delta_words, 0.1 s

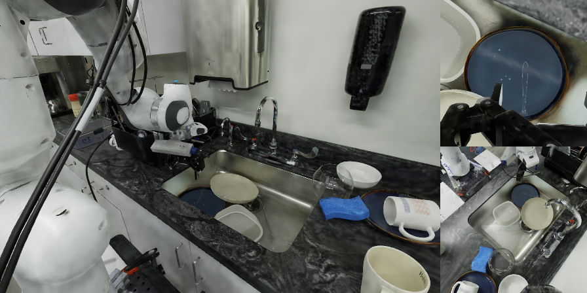R -151 459 685, -2 100 -2, -95 -2 32, 88. Camera 498, -2 44 90, 100 5 0

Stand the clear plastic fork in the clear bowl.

R right 17 down 38 away 42 ccw 1 tipright 2
